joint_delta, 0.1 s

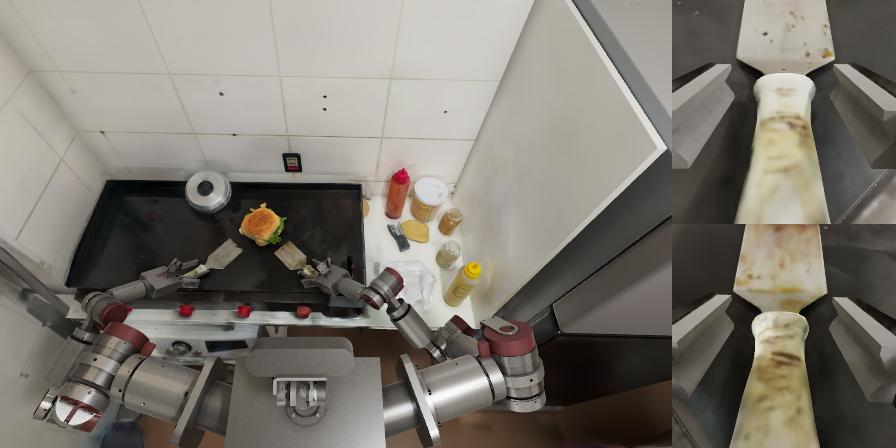R joints 131 -95 -115 -88 14 70 4, 432 40 215, 58 56 -59, 70 -72 0, 55. L joints 98 60 -97 -115 -52 54 20, 433 411 215, 61 -52 -60, -66 -75 -1, 55. Camera -148 -45 1383, 55 -1 -84, -1 -100 1

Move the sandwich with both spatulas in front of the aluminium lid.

R499511479512503479519495 L504510502512500490516496
